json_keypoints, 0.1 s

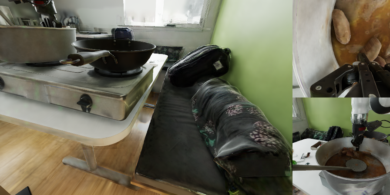R 512 262 214, 3 -4 -100, -17 99 -4, 1. Camera 259 -478 287, 71 50 -50, 60 -80 5
{"arm": {"points": [509.0, 267.2, 333.8, 514.1, 251.9, 214.4, 510.6, 272.9, 213.4]}}

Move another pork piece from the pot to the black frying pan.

{"arm": {"points": [497.3, 262.6, 360.9, 508.4, 222.8, 244.2, 490.7, 281.1, 238.7]}}
